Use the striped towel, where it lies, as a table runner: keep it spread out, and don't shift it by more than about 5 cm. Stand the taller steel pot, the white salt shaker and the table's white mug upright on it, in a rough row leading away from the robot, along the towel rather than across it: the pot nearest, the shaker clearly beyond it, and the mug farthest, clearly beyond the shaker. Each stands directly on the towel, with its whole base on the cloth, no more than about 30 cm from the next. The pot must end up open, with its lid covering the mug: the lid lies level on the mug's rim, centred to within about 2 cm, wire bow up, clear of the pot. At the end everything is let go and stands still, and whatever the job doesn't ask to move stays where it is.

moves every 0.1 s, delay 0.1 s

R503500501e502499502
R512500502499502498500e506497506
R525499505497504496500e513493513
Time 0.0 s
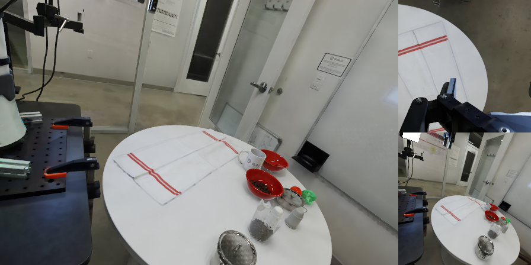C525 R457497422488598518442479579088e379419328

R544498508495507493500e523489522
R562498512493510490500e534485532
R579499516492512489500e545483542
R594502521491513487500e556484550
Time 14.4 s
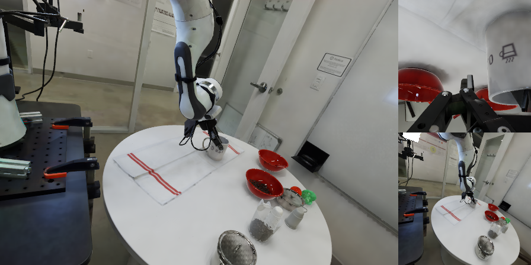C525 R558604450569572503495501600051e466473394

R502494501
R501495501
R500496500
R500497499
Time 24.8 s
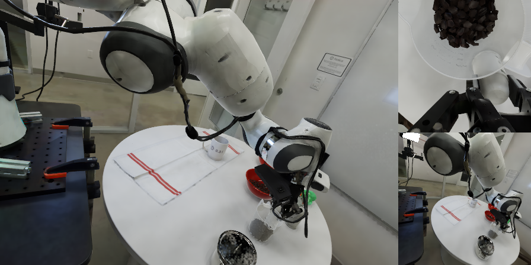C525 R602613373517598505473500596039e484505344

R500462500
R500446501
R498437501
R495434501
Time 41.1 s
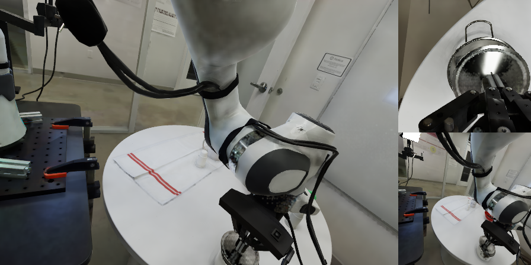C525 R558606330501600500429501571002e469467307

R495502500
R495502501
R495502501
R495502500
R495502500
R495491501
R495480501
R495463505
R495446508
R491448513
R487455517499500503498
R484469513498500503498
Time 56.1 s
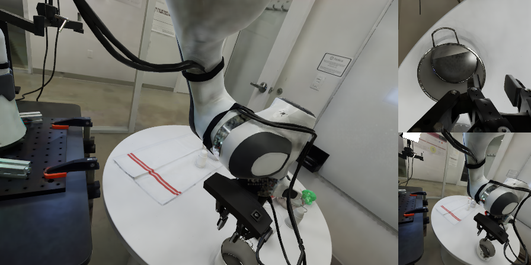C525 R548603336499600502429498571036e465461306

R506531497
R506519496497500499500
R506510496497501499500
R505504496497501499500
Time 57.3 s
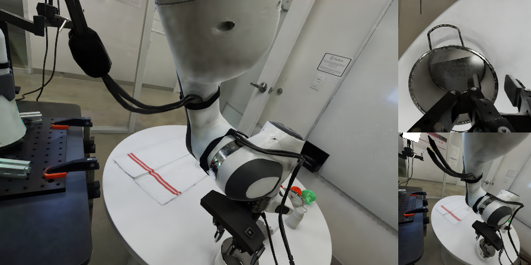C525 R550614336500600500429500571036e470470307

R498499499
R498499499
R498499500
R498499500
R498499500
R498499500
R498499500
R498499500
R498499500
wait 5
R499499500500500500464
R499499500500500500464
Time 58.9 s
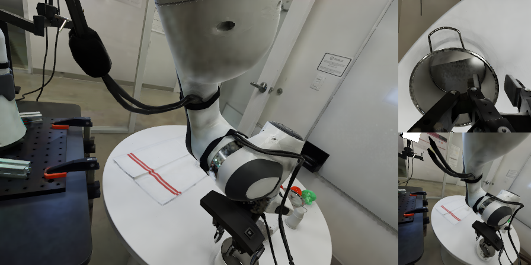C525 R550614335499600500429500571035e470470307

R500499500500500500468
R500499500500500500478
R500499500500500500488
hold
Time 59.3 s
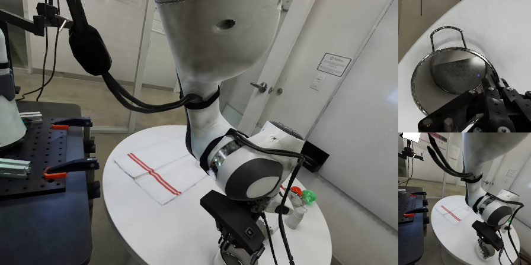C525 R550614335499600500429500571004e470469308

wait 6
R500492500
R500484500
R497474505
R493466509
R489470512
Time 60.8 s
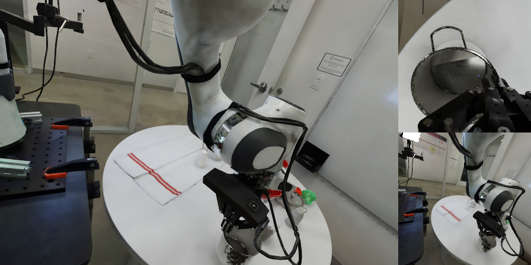C525 R548603340500600498429501570004e467461309

R498499501
hold
hold
hold
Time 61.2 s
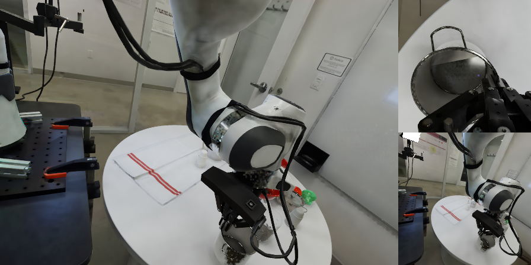C525 R547603340499600499430500571004e467460309

hold
hold
hold
hold
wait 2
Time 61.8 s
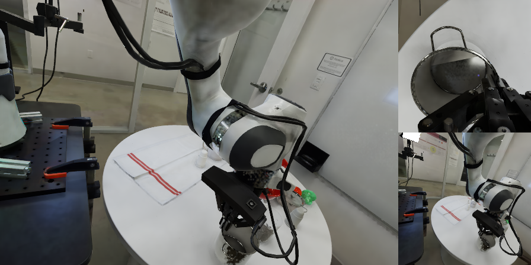C525 R547603340499600500430500571004e467460309

hold
R496500509
R491500517
R481500535
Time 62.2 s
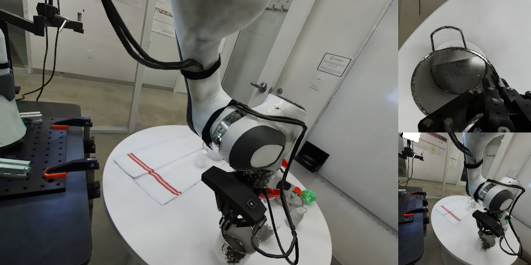C525 R547603341499600500429499570004e467460309

R474500548
R466500562
R462499570498502498497
R459498572497502498497
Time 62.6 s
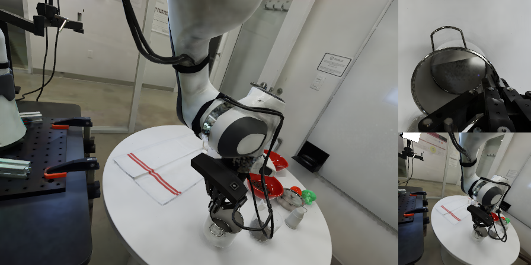C525 R539604356498600502428497570004e468458313

R459498571497502498497
R460498569497502497497
R462498569497502497497
R462499568498502497497
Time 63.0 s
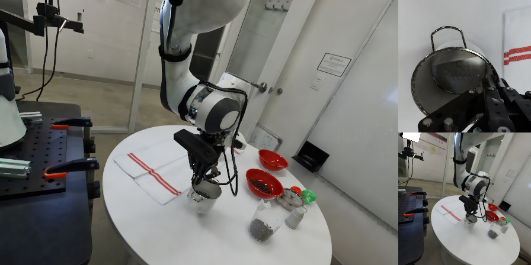C525 R526604380497600502428496569004e470455324

R463499569498502497497
R465500568498502497497
R466501567498502496497
R475511553499502496497
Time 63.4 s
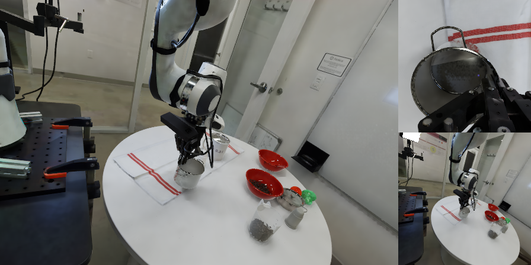C525 R513604402497600501428497569004e473453336

R483522540499502497497
R494527521499503497497
R503530510500503498497
R508529506501503498497
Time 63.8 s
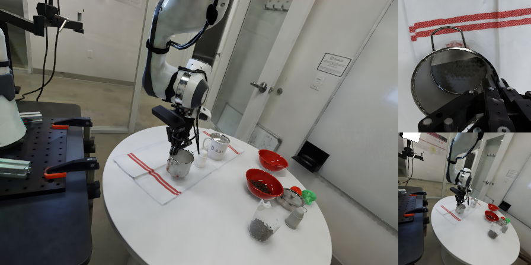C525 R505606413498600499428499569004e474454346

R509528505502503498497
R509522506502502498497
R507517507501502498497
R507512508
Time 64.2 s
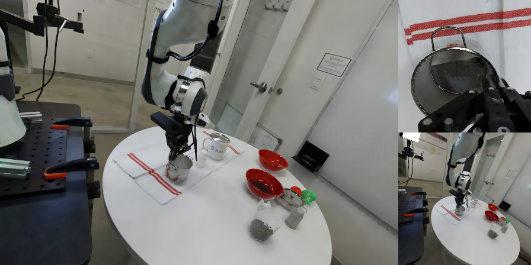C525 R505611412498600499428499570004e476458347

R507510508501502498497
R507509508500502497497
R506509507
R504508506
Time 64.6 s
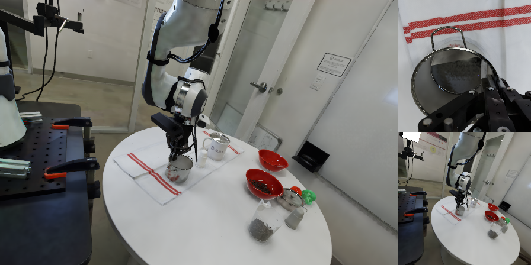C525 R506612413499600499429499570004e476459347

R503506505
R502504502
R501504500
R500503499
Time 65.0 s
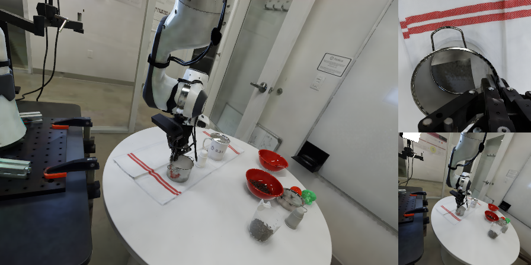C525 R507613415500600499430501571004e477460349

R500503499
R500503499501499501533
R499503499501499501533
R499503499501499501530
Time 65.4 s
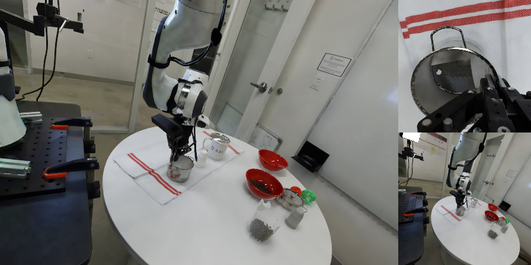C525 R507614415500600499430501571011e477460349

R499501499500499501520
R500498499500499500510
R500496499
R500496499
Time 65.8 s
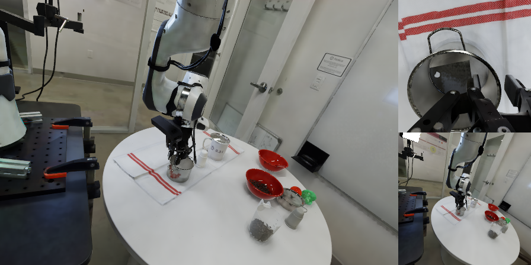C525 R507615415500600500430500571037e478462349

R500496499
R500496499
R500496499
R500496499
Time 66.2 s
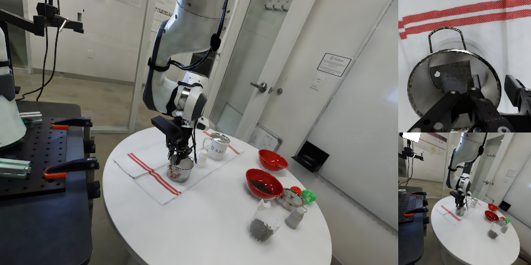C525 R507615415500600500429500571037e478462349

R499496499
R499488498
R498481498
R497466497
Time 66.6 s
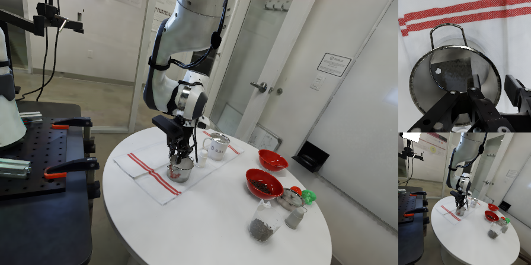C525 R508613415501600501429500570037e477460348

R496453496
R495446494
R494444491497500501500
R492453489496500501500
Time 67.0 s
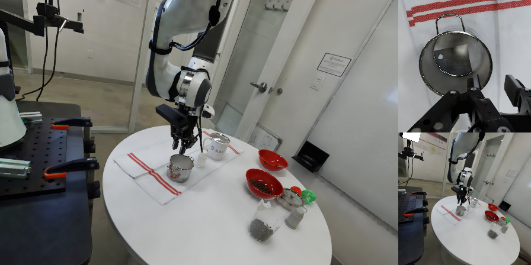C525 R509601417501600503429498570037e473453345

R492464489496500501500
R492479490496501502500
R492490492497501502500
R493496493497501502500
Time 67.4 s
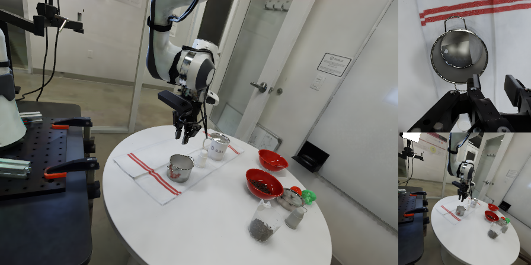C525 R509591416502600502429500570037e468445343

R494499495498501502500
R496499496498501502500
R497499496
R498499497
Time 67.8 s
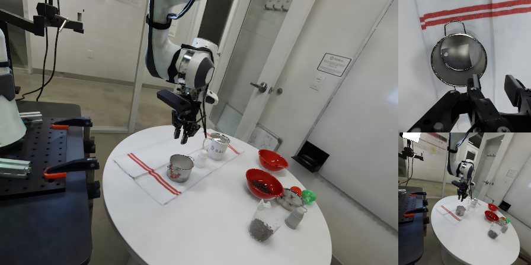C525 R508591415500600501429499570037e467444342

R499499498
hold
hold
hold
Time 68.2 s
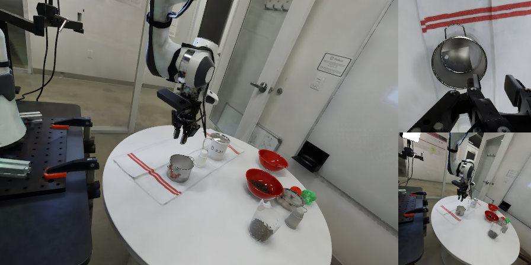C525 R507590414500600500429500571037e467444342

hold
hold
hold
hold
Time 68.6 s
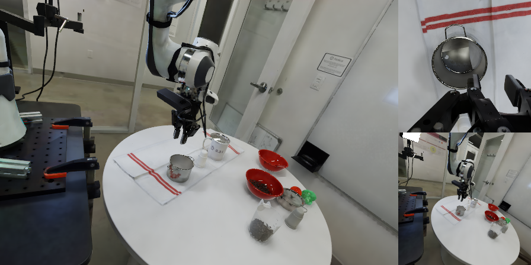C525 R507590414500600500429500571037e467444342

hold
hold
hold
hold
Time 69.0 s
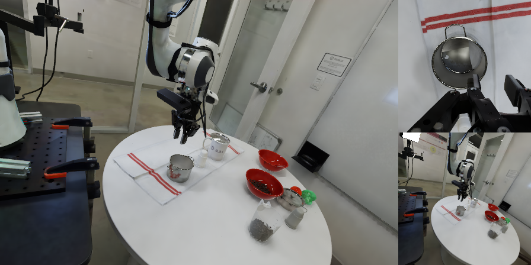C525 R507590414500600500429500571037e467444342

hold
hold
hold
hold
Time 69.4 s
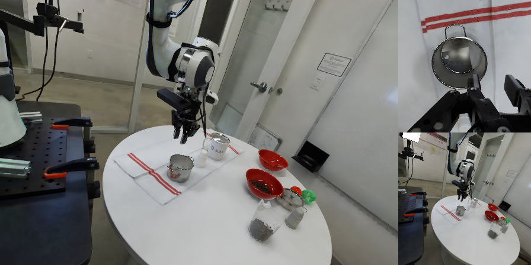C525 R507590414500600500429500571037e467444342

done
